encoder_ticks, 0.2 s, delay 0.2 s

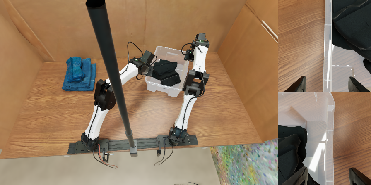R joints -21 133 135 -66 -3 2, 523 -441 180, 44 -11 -89, -36 -93 -6, 50. L joints -42 132 126 -49 -10 -20, 452 -123 160, 52 -24 -82, -35 -94 5, 50. Camera -189 -31 926, 52 -3 -85, -7 -100 -1
1814,3565,3588,1302,2012,2073,50,1565,3553,3476,1491,1931,1822,50

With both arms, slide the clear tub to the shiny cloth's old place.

1809,3523,3602,1274,2003,2072,50,1564,3514,3511,1447,1933,1818,51
